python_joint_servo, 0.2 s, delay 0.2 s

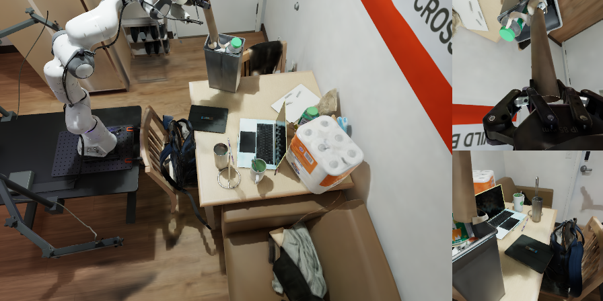R joints 6 8 23 -87 7 143 -17, 672 370 642, 60 47 -65, -63 78 -3, 43. Camera 608 -884 1504, 6 46 -89, 99 -13 1
arm.servo_j([0.107, 0.135, 0.405, -1.515, 0.116, 2.490, -0.300])
arm.gripper.move(0.043)

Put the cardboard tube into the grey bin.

arm.servo_j([0.149, 0.248, 0.429, -1.374, 0.075, 2.465, -0.317])
arm.gripper.move(0.002)
